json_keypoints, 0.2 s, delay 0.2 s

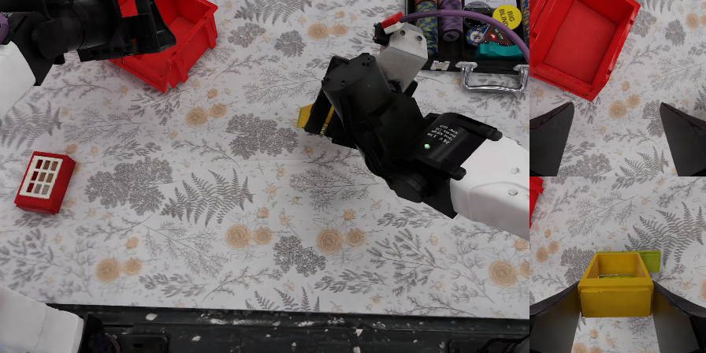R 334 -55 137, 79 14 -60, -11 -93 -36, 64. L 451 236 170, 70 -30 -65, -14 -95 29, 91. Camera 7 -2 705, 37 8 -92, 2 -100 -8
{"right": {"points": [238.7, -70.8, 208.9, 338.3, -15.6, 152.4, 329.1, -93.6, 122.5]}, "left": {"points": [366.8, 272.4, 247.7, 443.2, 183.7, 186.3, 458.5, 288.7, 153.8]}}

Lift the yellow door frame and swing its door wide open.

{"right": {"points": [243.1, -71.9, 209.1, 351.8, -15.9, 176.2, 345.9, -85.8, 136.4]}, "left": {"points": [366.9, 272.3, 247.8, 443.3, 183.6, 186.4, 458.6, 288.7, 154.0]}}
